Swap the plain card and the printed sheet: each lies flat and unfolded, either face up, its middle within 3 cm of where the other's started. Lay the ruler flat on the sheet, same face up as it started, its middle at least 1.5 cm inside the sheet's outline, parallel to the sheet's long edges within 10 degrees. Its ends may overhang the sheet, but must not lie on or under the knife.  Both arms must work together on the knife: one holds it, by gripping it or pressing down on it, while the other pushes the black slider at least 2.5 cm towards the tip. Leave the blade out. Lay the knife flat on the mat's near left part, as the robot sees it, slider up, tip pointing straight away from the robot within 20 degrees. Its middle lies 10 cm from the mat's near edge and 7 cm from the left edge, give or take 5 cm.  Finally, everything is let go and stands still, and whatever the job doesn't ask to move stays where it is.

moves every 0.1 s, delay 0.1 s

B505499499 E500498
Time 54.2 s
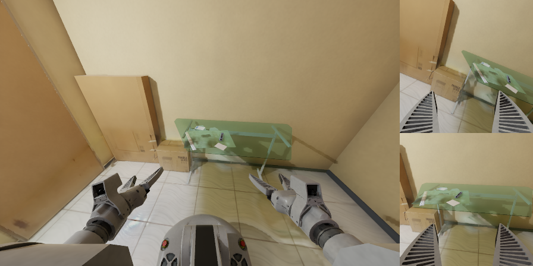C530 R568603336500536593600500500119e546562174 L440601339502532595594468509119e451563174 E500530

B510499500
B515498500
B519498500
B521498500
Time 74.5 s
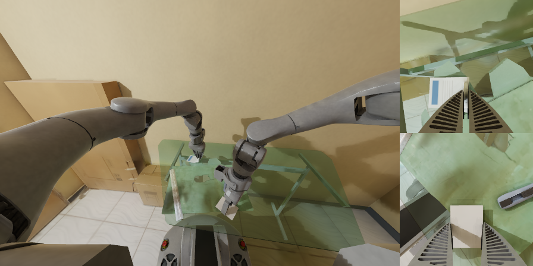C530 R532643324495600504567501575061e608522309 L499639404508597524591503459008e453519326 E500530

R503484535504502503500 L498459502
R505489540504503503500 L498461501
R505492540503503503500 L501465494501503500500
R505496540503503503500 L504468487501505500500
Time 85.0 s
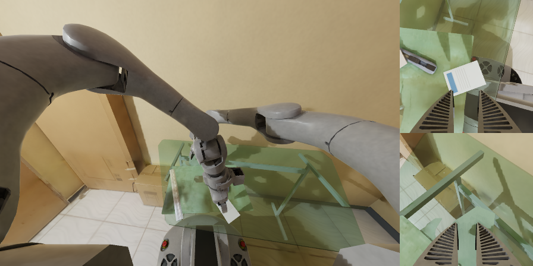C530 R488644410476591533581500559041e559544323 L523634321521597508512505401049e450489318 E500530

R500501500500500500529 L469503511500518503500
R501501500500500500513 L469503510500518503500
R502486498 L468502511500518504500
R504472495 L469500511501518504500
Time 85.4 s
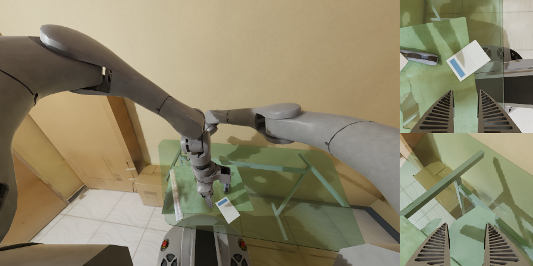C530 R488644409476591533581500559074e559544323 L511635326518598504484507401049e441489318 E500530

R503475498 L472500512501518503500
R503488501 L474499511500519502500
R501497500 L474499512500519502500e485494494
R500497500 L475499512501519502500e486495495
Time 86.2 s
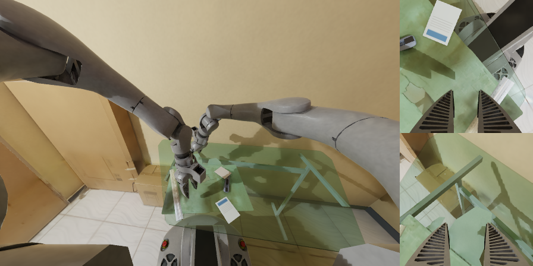C530 R489637409476591534581500559074e563541324 L487636337510599499435506424049e432484314 E500530

L474499512501519503500
L473499512500519503500e490501497
L475500511500518502500e489502498
L478501508500515502500
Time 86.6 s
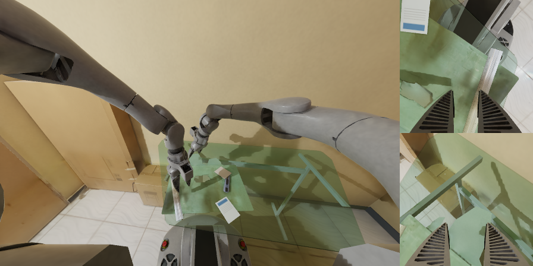C530 R489637409476591534581500559074e563541324 L476636343506600499417504444049e429483312 E500530

L482500505500512502500
L489500503500507501500
L491500502499505501500
L490500503500506501500
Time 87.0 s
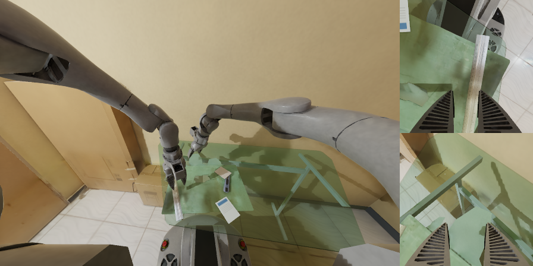C530 R489637409476591534581500559074e563541324 L471636345504600499410503457049e427483312 E500530

L489501503500506501500
L492500501500505501500
L493500502500504501500
L493500501499504501500
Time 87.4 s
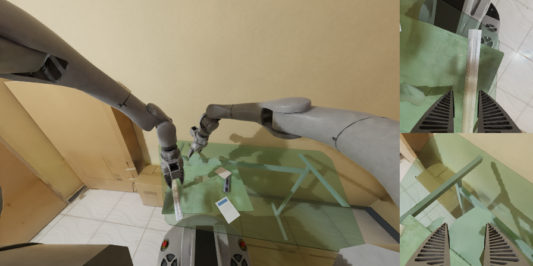C530 R489637409476591534581500559074e563541324 L467636347503600499407502463049e427483312 E500530

L493501501499504501500
L493501501500504501500
L494501499500503501500
L497501499
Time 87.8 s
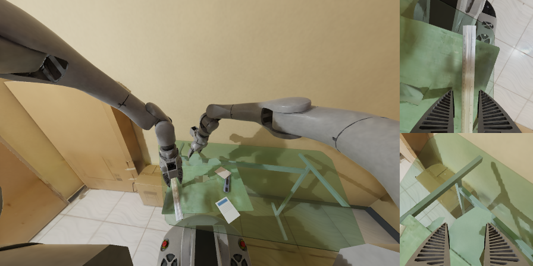C530 R489637409476591534581500559074e563541324 L465636348502600500405501468049e427483312 E500530

L498501498
L498501498
L499501498
L499500498
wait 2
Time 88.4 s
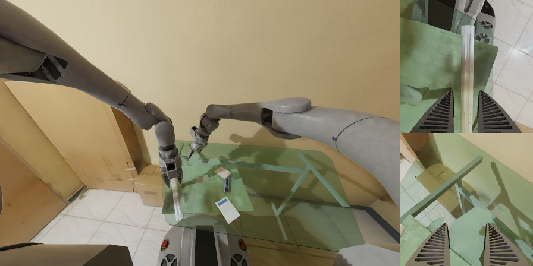C530 R489637409476591534581500559074e563541324 L465636348501600499405501468049e427483312 E500530

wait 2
R512500492498500498500
R525500484496499496500
R522499489497500497500
R524499489496500497500
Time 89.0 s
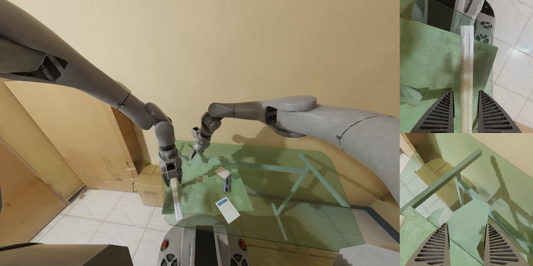C530 R494637405478593530581500559074e566539324 L465636348501600499405501469049e427483312 E500530

R528500484495499496500
R529500483495499496500
R532502482495500496500
R535502482494500495500
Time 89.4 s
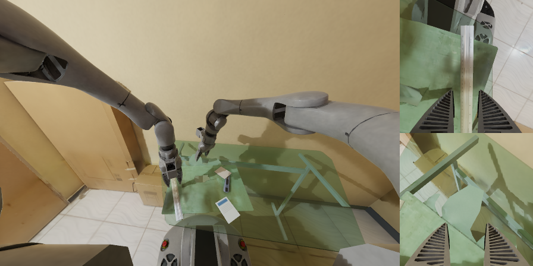C530 R503636399482595524580500560074e572537324 L465636348501600499405501469049e427483312 E500530

R533502484495500495500
R530501482495499495500
R534502481494499495500
R531502483495500496500
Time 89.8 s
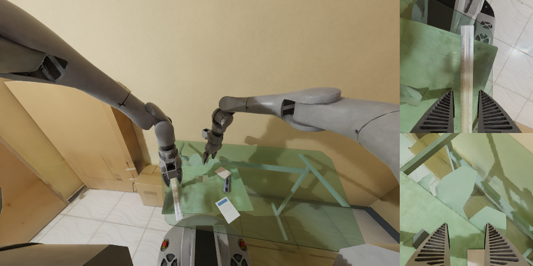C530 R515636391487598517580500561074e577534323 L465636348501600499405501469049e427483312 E500530

R528501484495500496500
R526502485496499496500
R523502487496500497500
R519502489497500497500e507486499
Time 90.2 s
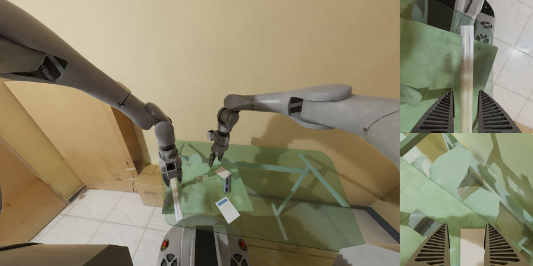C530 R525636385492599511579500561074e581532323 L465636348501600499405501469049e427483312 E500530

R514502492498500498500e504484500
R507497499500500499500
R506498499499500499500
R508501497
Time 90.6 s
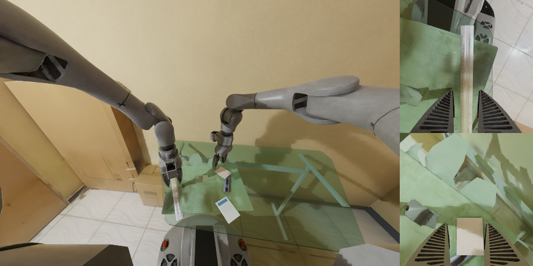C530 R530636382494600508579500561074e583528322 L465636348501600499405501469049e427483312 E500530

R509502496
R509503496499500499500e501487500
R509503497498500499500e499485501
R503497502
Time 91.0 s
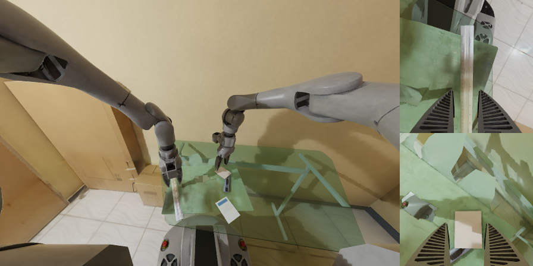C530 R533637380496600505579500561074e584526322 L465636348501600499405501469049e427483312 E500530

R503498502500500499500
R504501501
R503502500
R503502499
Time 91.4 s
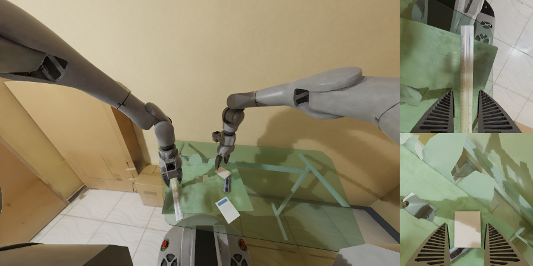C530 R533636380496600505579500561074e583524322 L465636348501600499405501469049e427483312 E500530

R503502499
R503502499
R501502499
hold
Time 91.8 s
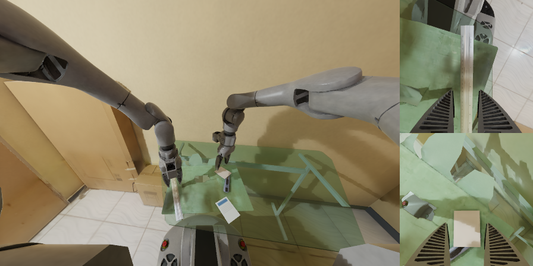C530 R534636380496600505579500561074e583524322 L465636348501600499405501469049e427483312 E500530

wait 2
R502512497
R505523495
R505526495
R504522497
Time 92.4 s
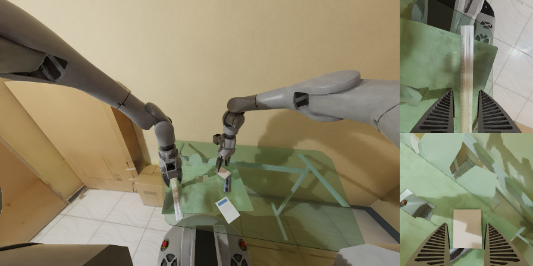C530 R535641379496600505579500561074e584526322 L465636348501600499405501469049e427483312 E500530

R502516499
R501513499
R500509500e500498500
R500507501e500497500
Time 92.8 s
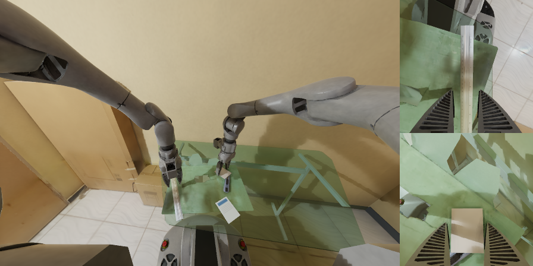C530 R536647378497600504579500561074e585528322 L465636348501600499405501469049e427483312 E500530

R497501504502499501495
R497499503501499501495
R500499502501500500492
R500499503501500500492
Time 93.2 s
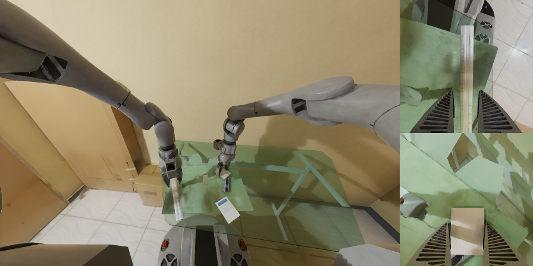C530 R535648378496600505579500562068e585528322 L465636348501600499405501469049e427483312 E500530

R500500502501500500492
R499500502500500500492
R500500501500500500495
R500500500500500500495
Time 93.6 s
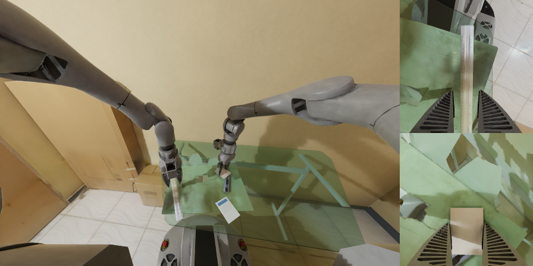C530 R535648378496600505579500562064e585528322 L465636348501600499405501469049e427483312 E500530

R500500499500500500506
hold
R500495500
R500490500
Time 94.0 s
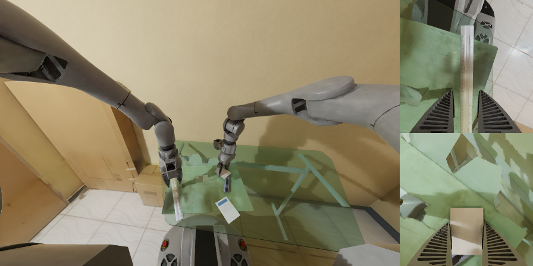C530 R536647378496600505579500562064e585527322 L465636348501600499405501469049e427483312 E500530

R500479500
R499471500
R498478501
R499491501
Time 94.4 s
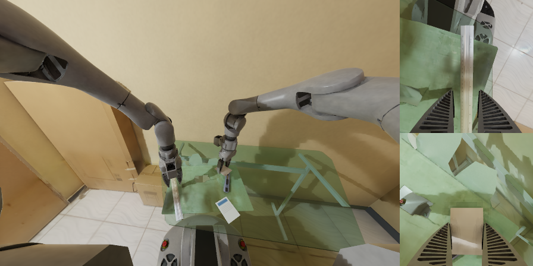C530 R536640378496600505579500562064e586524321 L465636348501600499405501469049e427483312 E500530

R499498500
R499498499
R499499499
R499499500
R498499500
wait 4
R487500508502500502500
R475500517504500503500
R476501516504500503500
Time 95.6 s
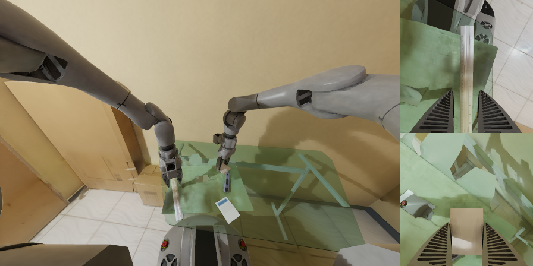C530 R533638380495600507579500562064e585523322 L465636348501600499405501469049e427483312 E500530

R475503515504500503500
R471503519505501504500
R466503521505501505500
R479503512503500503500
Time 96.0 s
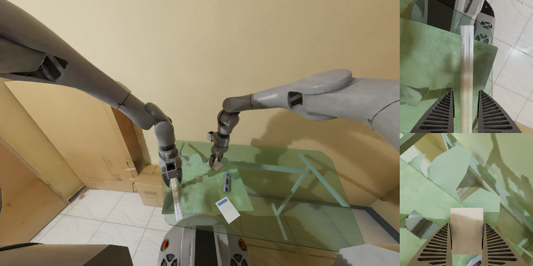C530 R522638388490599514579499561064e580525323 L465636348501600499405501469049e427483312 E500530

R479503512503500503500
R473502518505500504500
R467502521506500504500
R480503512503500502500
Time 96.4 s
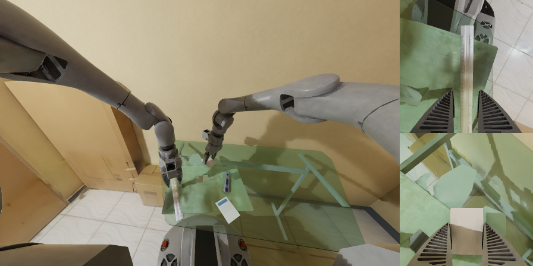C530 R513638394486597519579500561064e575527324 L465636348501600499405501469049e427483312 E500530

R480503513504501503500
R473502518505501504500
R469502520505500504500e482517501
R468503520505500504500e480519500
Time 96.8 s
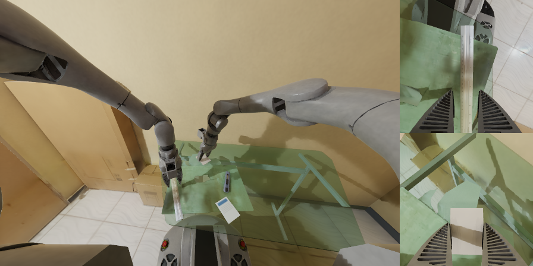C530 R503637401482595525580499560064e570530325 L465636348501600499405501469049e427483312 E500530

R469507517504501504500
R480506510503500503500
R482505509503500502500
R482506512503500502500
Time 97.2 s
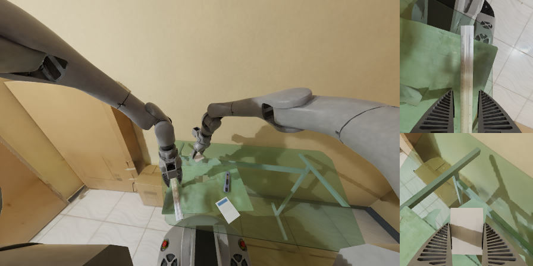C530 R494638407478593530580500559064e564536325 L465636348501600499405501469049e427483312 E500530

R481509510503500503500
R485511507502500502500
R492513504
R495513502
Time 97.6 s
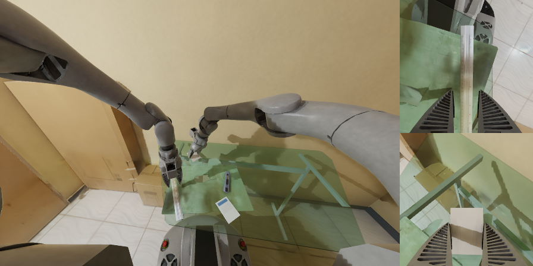C530 R488641411476591533581500559064e559539324 L465636348501600499405501469049e427483312 E500530

R499513500
R501512500
R502511500
R502509500
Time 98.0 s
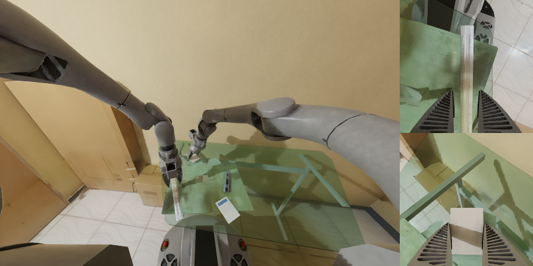C530 R486644411475591533581500559064e557541323 L465636348501600499405501469049e427483312 E500530

R502508500
R502507501
R502506501
R502505500
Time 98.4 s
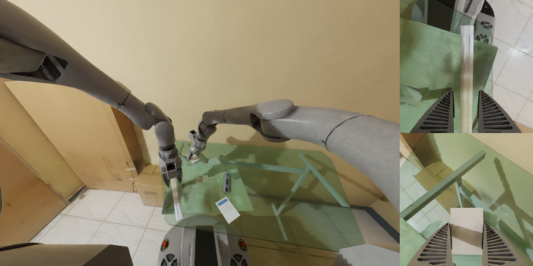C530 R487645411475591533581500559064e556542323 L465636348501600499405501469049e427483312 E500530

R502504500501499500514
R502504500501499500514
R504504501500500499510
R502503501
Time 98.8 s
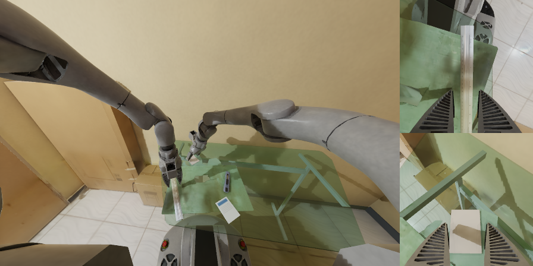C530 R487646411475591534580500559076e557542323 L465636348501600499405501469049e427483312 E500530

R500502498
R501502498
R501501499
hold
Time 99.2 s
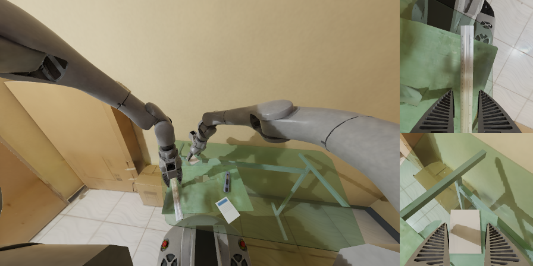C530 R487646411475591533580500560076e557542323 L465636348501600499405501469049e427483312 E500530

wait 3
R502486497
R503472495
R501474500e515490503
R500486503e508499501
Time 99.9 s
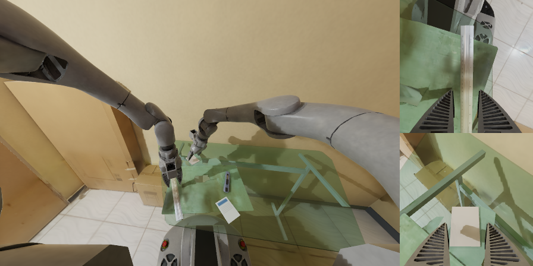C530 R488641409476591533580500560076e559540324 L465636348501600499405501469049e427483312 E500530

R500498501
R499499499
R497497500
R497497500
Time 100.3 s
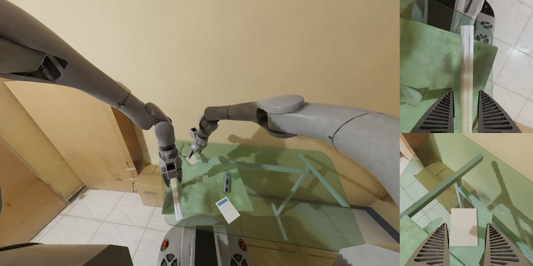C530 R488640410476591533580499560076e560539324 L465636348501600499405501469049e427483312 E500530

R498498501
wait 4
R508499495500492498495 L499512500500501500495
R517497491500485496495 L499524501499501500495
R526496491500482494493 L499526499
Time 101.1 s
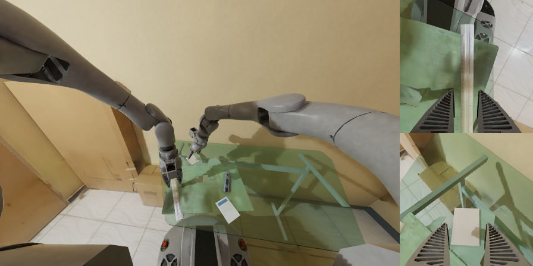C530 R489639408474591531576499565073e562538324 L465638348501600499405501469046e427484313 E500530

R526494493499482494493 L499522499
R526494492499482494493 L499515500
R525494492500482494493 L499512500
R522493493500482495493 L499508501
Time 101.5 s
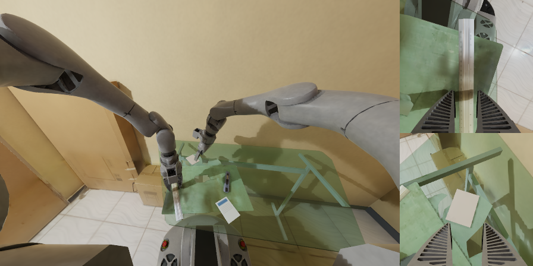C530 R499638403475594523556495583062e568531325 L464645348501600498405501470044e429489316 E500530

R522493493500482495494 L499507501
R522493493500481494500 L499504501
R522493493500481494500e512490499 L499503501
R521493493500481495500e513492498 L499503501
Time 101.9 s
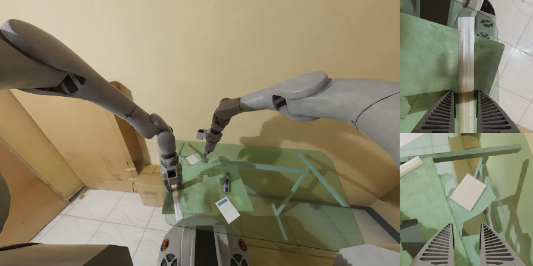C530 R508637400478596516531492595055e572525325 L464647348501600498405501470044e429491317 E500530

R520495490499482496500 L499504501
R522496490499482495500 L499503501500500500495
R522494491499481495500 L499502502501500500495
R522494492499481495500 L500501501500500500493
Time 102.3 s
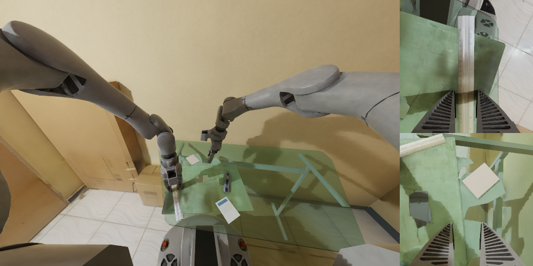C530 R516635395482598509505492600055e577521324 L464648348501600498405501469041e429491317 E500530

R523495491500481495500 L500501500500500500493
R523495490500481494500 L500501500500500500493
R523495490499481494500 L501502499500500500493
R520495491499482495500e508496498 L501498499500500500493
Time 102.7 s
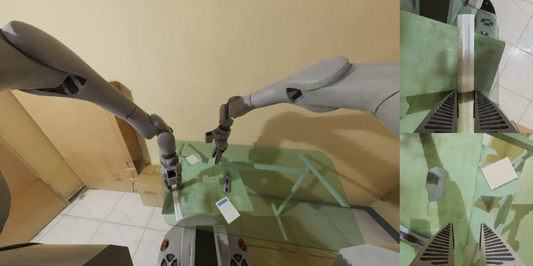C530 R524634391488599504478494597055e580517323 L464648348501600498405501470031e429491317 E500530

R518496492499485496500 L500495499500500500493
R513497493499489497500 L499490500500500500493
R508498496499493498500 L499491501500500500495
R509499496499494498500 L500492500500500500495
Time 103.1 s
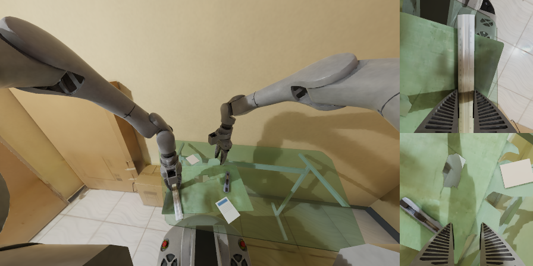C530 R530633389493600501460496592055e582516322 L464646348501600499405501470029e429490316 E500530

R510499497500494498500 L500492499500500500507
R510499497500494498500 L500492499
R509499497500495498500 L499492499
R508499497499495498500 L499493498
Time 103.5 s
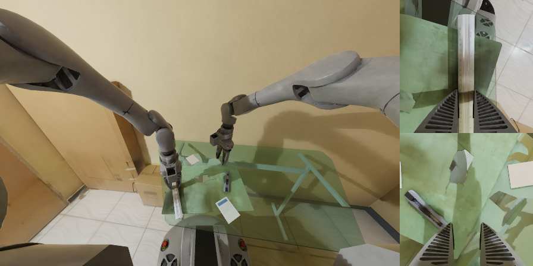C530 R532632388495600501454497589055e583515322 L464643348501600499405501470029e428488315 E500530

R508499496499495499500 L500493499
R509499497500495499500 L500493499e494499498
R508500498500496499500 L500495499e494500498
R504500500 L500498499
